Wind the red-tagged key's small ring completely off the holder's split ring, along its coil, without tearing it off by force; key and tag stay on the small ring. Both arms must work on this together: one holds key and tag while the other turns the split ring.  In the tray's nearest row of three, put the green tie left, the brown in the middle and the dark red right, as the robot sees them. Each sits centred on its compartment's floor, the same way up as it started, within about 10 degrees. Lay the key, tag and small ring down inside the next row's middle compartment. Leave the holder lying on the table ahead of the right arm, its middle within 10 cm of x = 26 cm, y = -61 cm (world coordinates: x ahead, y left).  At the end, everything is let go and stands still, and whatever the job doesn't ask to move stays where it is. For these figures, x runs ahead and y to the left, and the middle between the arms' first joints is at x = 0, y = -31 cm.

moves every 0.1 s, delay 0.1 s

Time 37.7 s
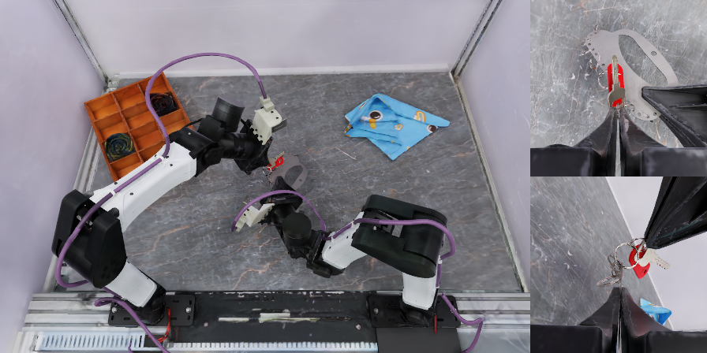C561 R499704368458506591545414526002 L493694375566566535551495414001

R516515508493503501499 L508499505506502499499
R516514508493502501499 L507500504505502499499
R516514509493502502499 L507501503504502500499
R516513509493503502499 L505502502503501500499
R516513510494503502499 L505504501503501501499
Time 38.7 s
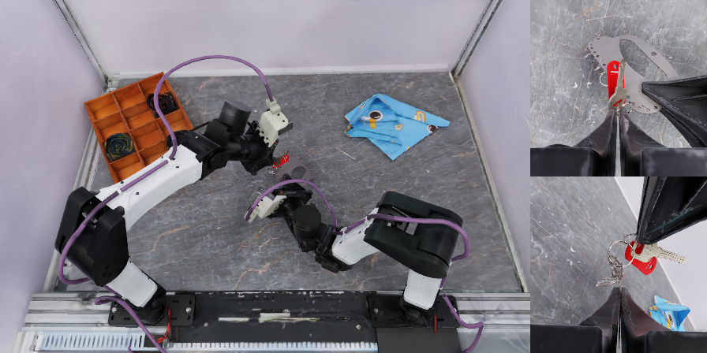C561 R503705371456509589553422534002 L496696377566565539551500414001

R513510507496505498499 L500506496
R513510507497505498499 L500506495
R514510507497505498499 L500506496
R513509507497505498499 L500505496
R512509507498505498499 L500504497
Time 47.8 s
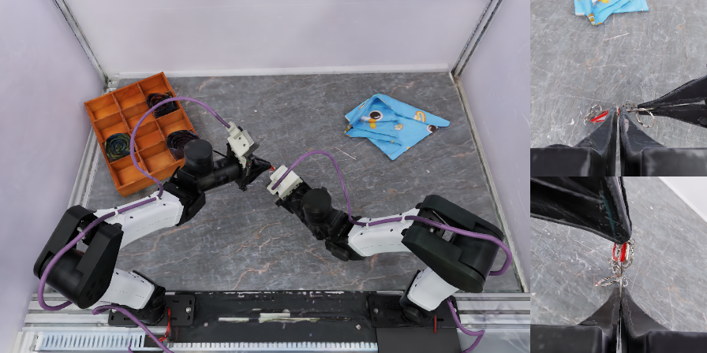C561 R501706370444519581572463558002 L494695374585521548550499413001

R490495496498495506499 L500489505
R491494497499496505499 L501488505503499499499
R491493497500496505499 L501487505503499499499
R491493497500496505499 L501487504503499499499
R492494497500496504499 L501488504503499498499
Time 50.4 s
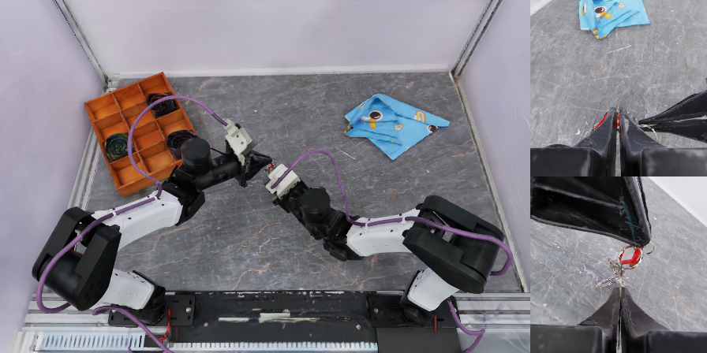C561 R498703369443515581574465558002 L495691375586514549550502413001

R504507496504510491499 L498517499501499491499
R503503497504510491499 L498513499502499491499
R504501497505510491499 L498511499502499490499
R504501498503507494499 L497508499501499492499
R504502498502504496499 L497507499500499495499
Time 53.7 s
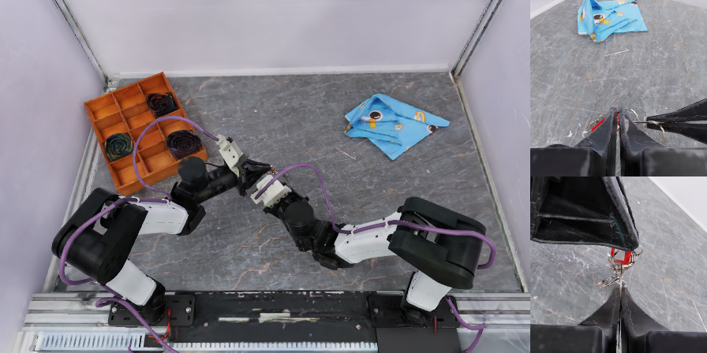C561 R499706367456518588577457547002 L494698374587504550550498413001

R491484498491499520499 L501481501503500498499
R490483499491500521499 L501479501504500498499
R489483499491500521499 L502478502504500498499
R490484500493500517499 L502479503504500498499
R491483501496499513499 L502480503504500497499
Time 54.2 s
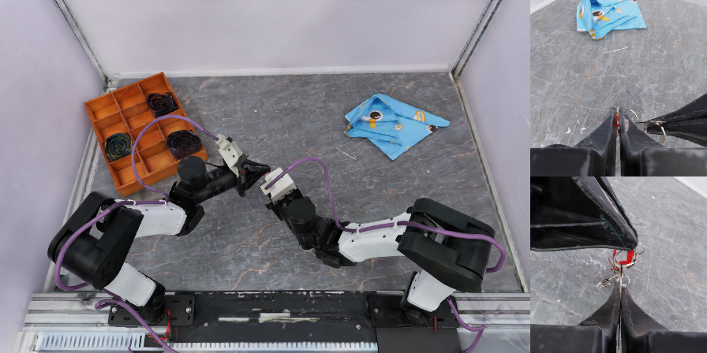C561 R498706365454520586583475550002 L494698374587506550550497413001

R493484502498499510499 L503481503504500497499
R493484502499499508499 L503481503505500497499
R493484502500499507499 L503481503505500497499
R493484502500499506499 L503481503505501497499
R494485502500500506499 L503482503505500497499
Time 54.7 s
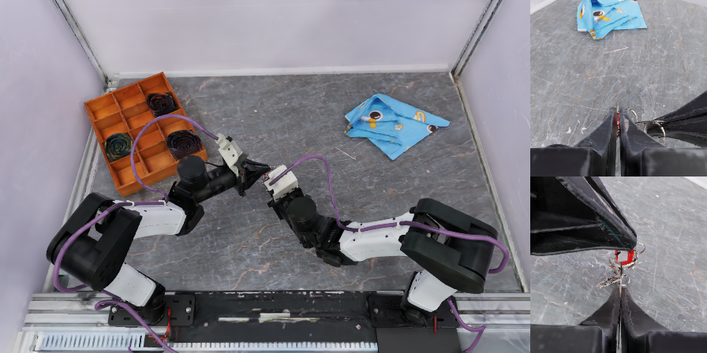C561 R497705365453520586584481550002 L494697374586506550550497414001

R495488501501500504499 L502485503504501498499
R497494500 L502491501
R498499499 L501496501
hold
hold
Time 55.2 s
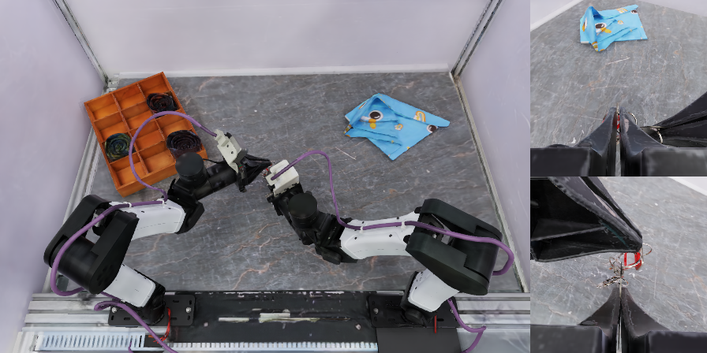C561 R496702367453517586585485550002 L494693375587502550550499413001

hold
hold
hold
hold
hold
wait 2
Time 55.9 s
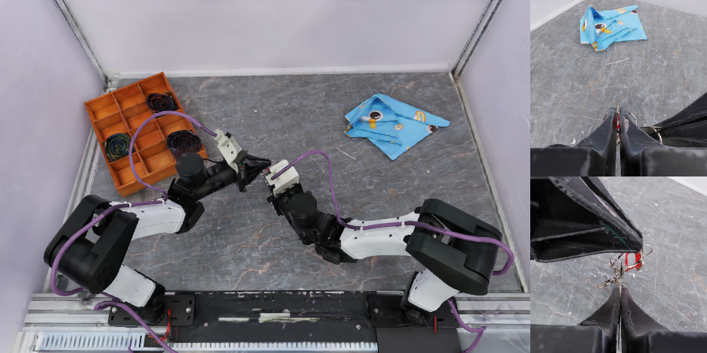C561 R496702367453517586585485550002 L494693375587502550550500413001

hold
hold
hold
hold
R501499500
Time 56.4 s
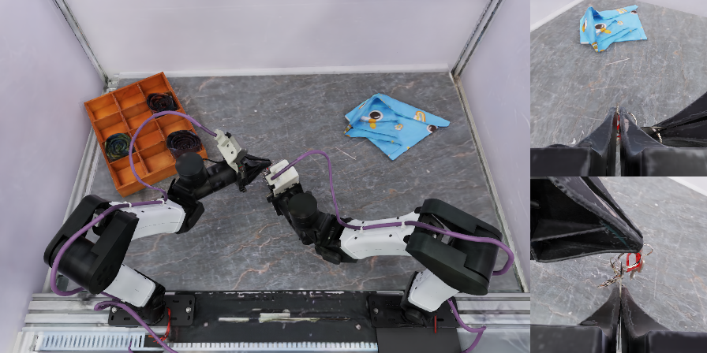C561 R496702367453517586585485550002 L494693375587502550550500413001

R501498500
R502497499501500498499
R503496499
R504495499501500497499
R504494499501499497499
R503495499
R502496499
R502498499
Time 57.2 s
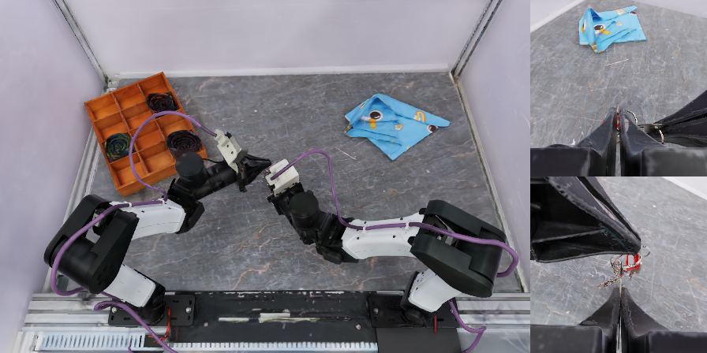C561 R497700366453517586585483550002 L495693375587501549549500413001

R502498500
R502498500
R501498500
hold
hold
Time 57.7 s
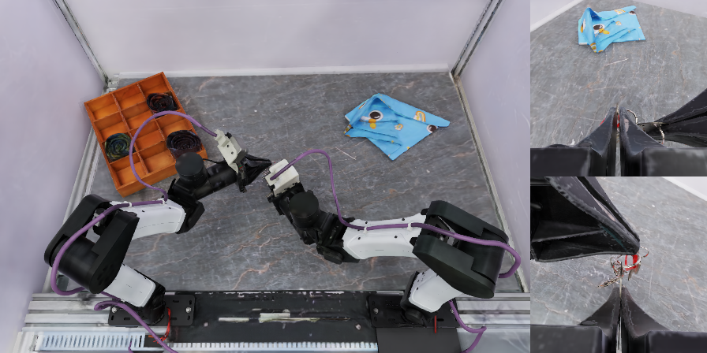C561 R497700366453518586585482550002 L495693374587502549549500413001

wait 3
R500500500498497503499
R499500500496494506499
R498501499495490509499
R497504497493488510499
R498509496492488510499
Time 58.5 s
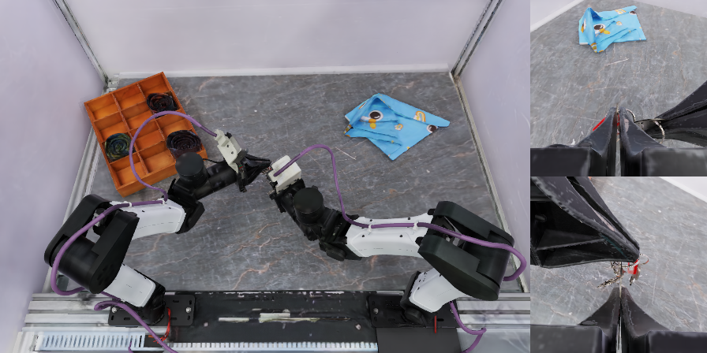C561 R496698367447516583582486556002 L494693375587502550550500413001

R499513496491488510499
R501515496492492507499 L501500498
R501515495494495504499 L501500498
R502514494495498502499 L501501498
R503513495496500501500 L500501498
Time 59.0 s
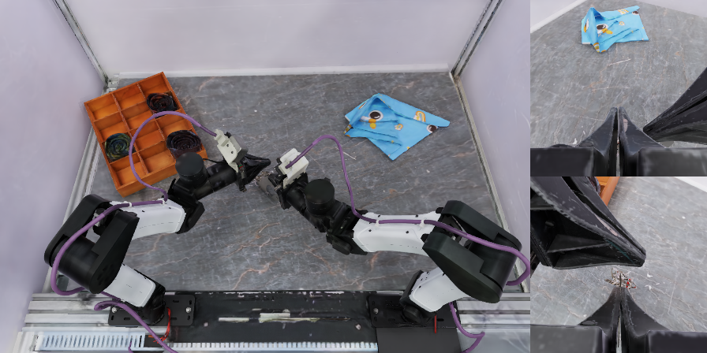C561 R495697367436515575576497565002 L494693375586502550550500414000

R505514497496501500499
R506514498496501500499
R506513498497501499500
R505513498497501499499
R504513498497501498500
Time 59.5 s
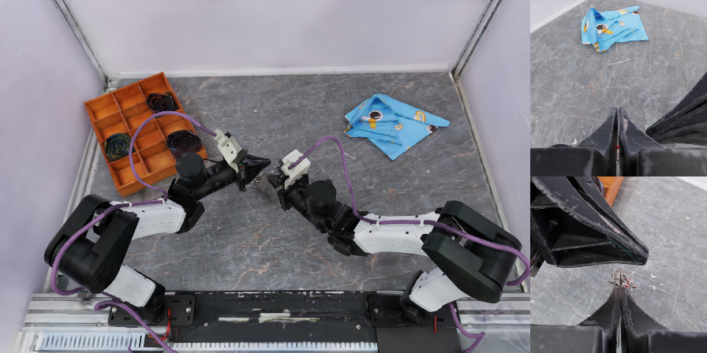C561 R495697366435514575575499566002 L494693375586502550550500414000

R503512499497501497499
R503512499497501497499
R503512499497501496499
R503512499497500496499
R502512499497500496500
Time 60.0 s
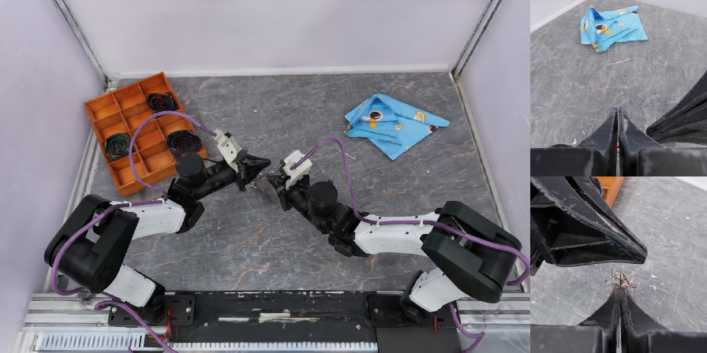C561 R495698366435513575576500565002 L494693375587502550550500413000

R502511499497500496499
R502511499497500496499
R502510499498500497499
R502510499498500497499
R502509499498500497499
R502510499498500497500
R502509499498500497500
R502509499498500497500
R502509499498500497499
R502509499498500497500
R502509499498500497499
R502509499498500497499
R502509499498500497499
R502509499498500497499
R502509499498500497500
R502509499498500497499
R502509499498500497500
R501506499501502497500 L499495500496499506514
R501503499504503497500 L497489500493499512512
R500500499508505497500 L495481501491499516510
R501498501511507497499 L495474502492500518500
R501495501513507497500 L494485500488500521500
R502492502514507497499 L492498498484499525500
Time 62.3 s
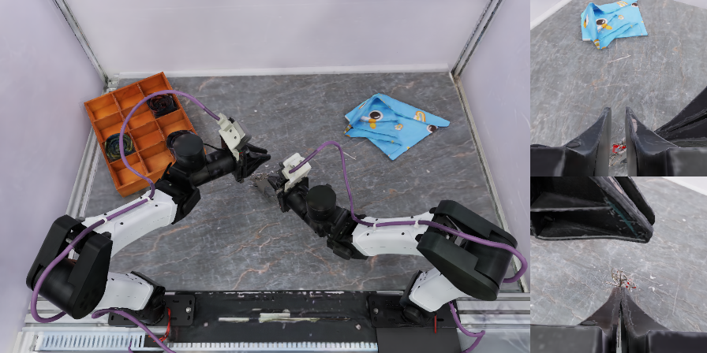C561 R495698366437510577577498563002 L494684376586513549549501413011

R502492504516507492499 L493508496483499527500
R502493506519507487499 L493511494483499527500
R502493507521507483499 L495516492483500528500
R503493508522508481499 L497522491482500528500
R503492509522508480499 L497521490482500529500
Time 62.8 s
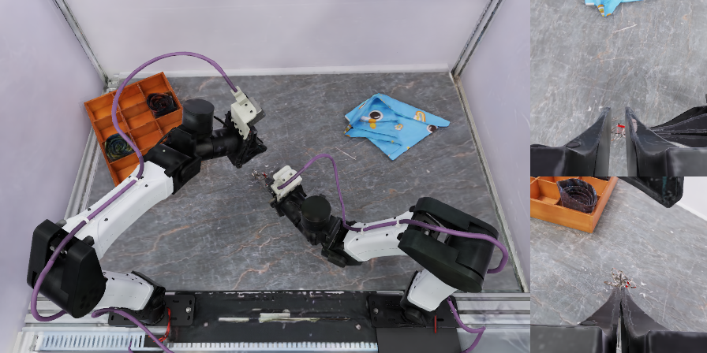C561 R493699365439505579577481560002 L492680377578543546551500414011

R503491510522508480500 L496518490484500528500
R502489510522508480499 L495514491485500528500
R502486510522508481499 L494513491485501527500
R500483508520509481500 L495513491486501526500
R498479508518509482500 L496513491486501525500
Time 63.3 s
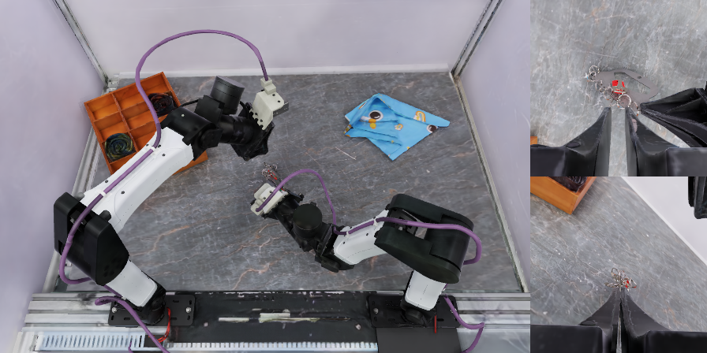C561 R493703366443507582568448552002 L492682377561570536551500414011

R495474507517510483500 L497512490487501524500
R493470507516509484500 L498510490487501523500
R491465507517508485500 L498509491488501523500
R489462506517508486500 L497509490488501523500
R488460506518508487500 L497509490488501523500
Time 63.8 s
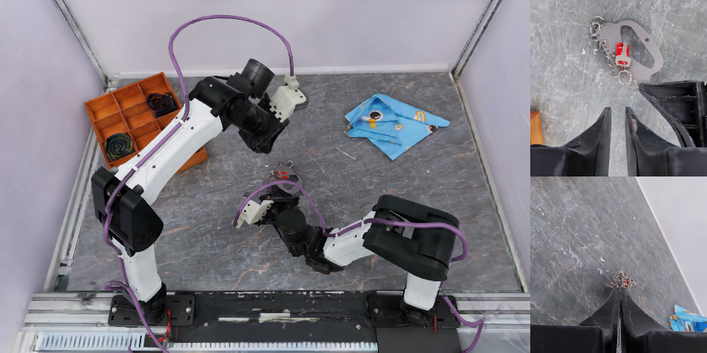C561 R494708367451517586548423542002 L494683378543587525551500414011

R487461505518508487500 L496510488487501524500
R489461505516506494500 L494509487489501519500
R491460505513505501500 L491508485492501514500
R492458505511503507500 L487506482493501510500
R490457505510503510500 L491501487497501506500
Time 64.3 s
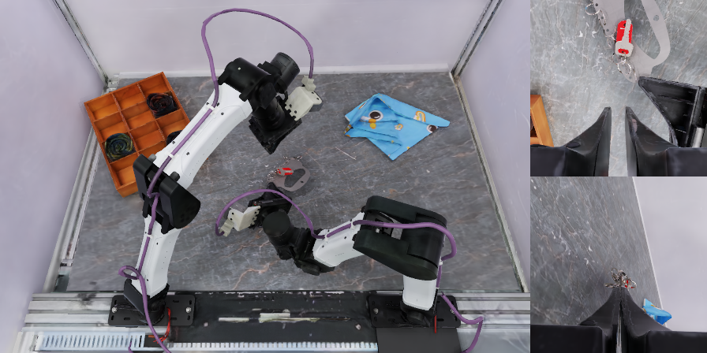C561 R494709367459521589529411534002 L495686378526595515550500413011

R488456505510502512500 L496500491498501504500
R488456505510502513500 L498499493499501503500
R489459503509501514500 L499499494
R492466501508501513500 L501498496
R495473501506500511500 L502498499
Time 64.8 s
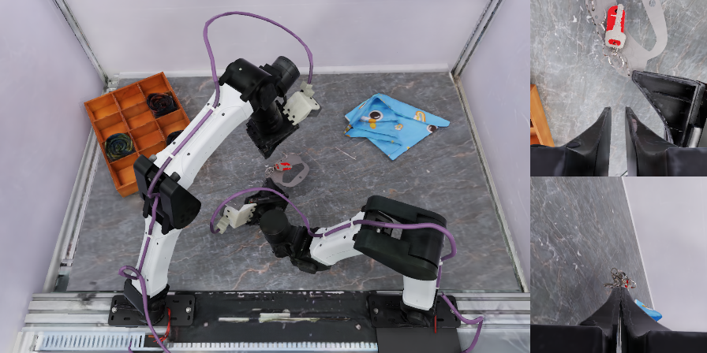C561 R492705368460517590530409530002 L493686375522597512550500413011

R497477501505500510500
R498482501503500508500
R498488501502500506500 L501502501
R499495501501500504500 L501502501
L501502501
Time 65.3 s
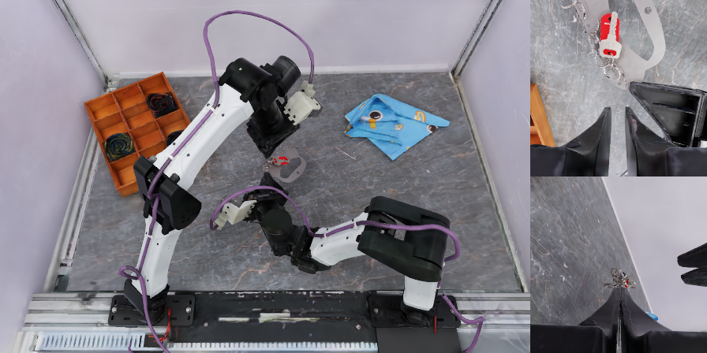C561 R491698368460509591538411525002 L493685375522597513549500413011

R499504500 L501502501
R500505500 L501502501
R500506500 L501502501
R500506500 L501502501
R500506500
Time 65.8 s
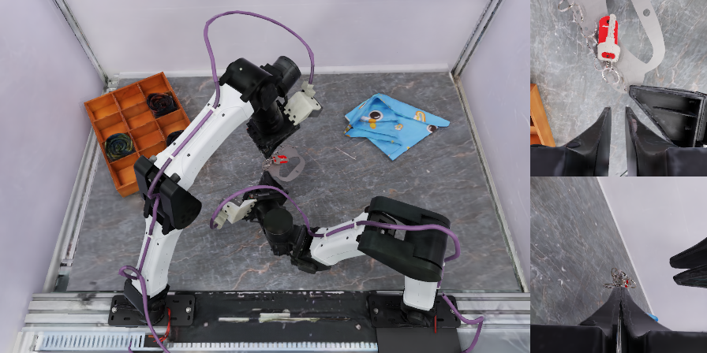C561 R491697368460507591540411524002 L493685375522597513549500413011

R500506500
R500506500
R500505500
R500505500
R500505500
R500505500
R500504500
R500503500
R500502500
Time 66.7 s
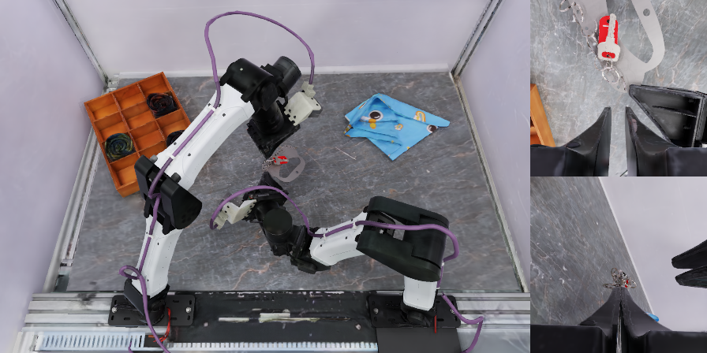C561 R491698368460508591539411525002 L493686375522597513549500413011

hold
hold
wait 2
L503506501506503504500
L506511503511507507500
L508516503516510510500
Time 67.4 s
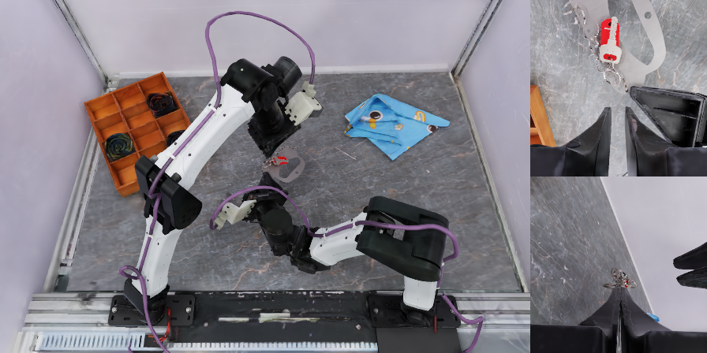C561 R490698368459508591539411525002 L494687376521597514549502413011

L508510505519512509500
L504495508519509505500
L502488512518507502500
L500488513515505501500
L499493510513504502500
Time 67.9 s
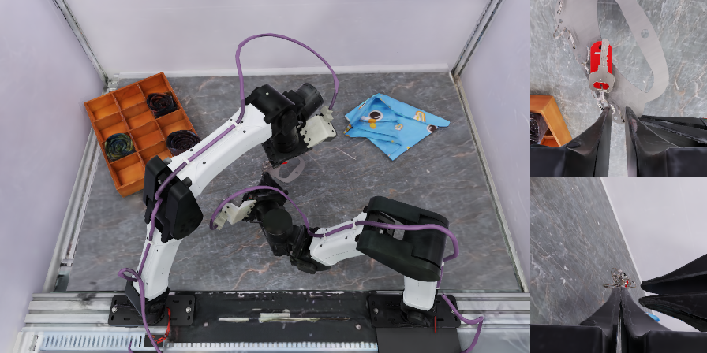C561 R490698368459508591538411525002 L498696375512596524537518409011

L499493506510504502500
L498494505508503501500
L498492504506502500500
L496494505505501499500
L496493504504501499500
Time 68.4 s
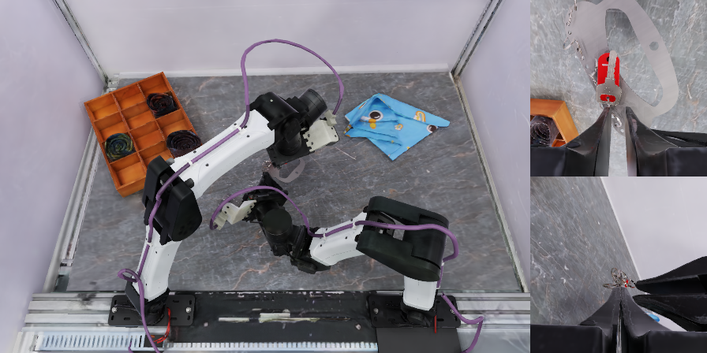C561 R490699368459508591538411525002 L499698378511595530534525409011

L495493503504501499500
R501498500 L494491502504501500500
R501498500 L494490501503501500500
R501497500 L493490501503500500500
R501498500 L493490500
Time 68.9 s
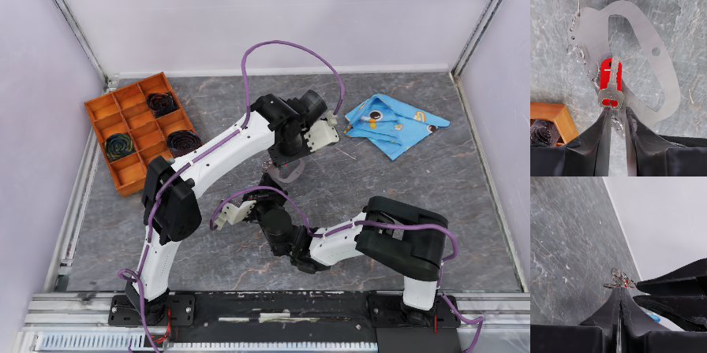C561 R490699368459509591538411526002 L500699378512594531533525409011

R501498500 L493490500
R501498500 L494490500
R501498500 L495491501
L497494501
L498499500
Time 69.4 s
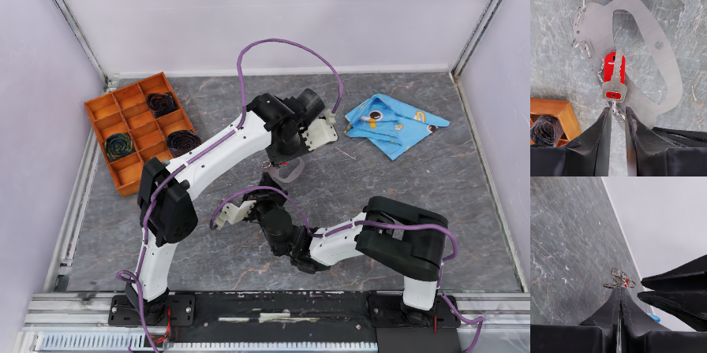C561 R490699368459508591539411525002 L499696378512594533533528410011

L499502500
L500503499
L500502500
L500502499
L500502500
L500502500
L500502500
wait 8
L500504501
L499506503
L499507504
L500510504
L500513505
L501513506
L501510506
L502507506
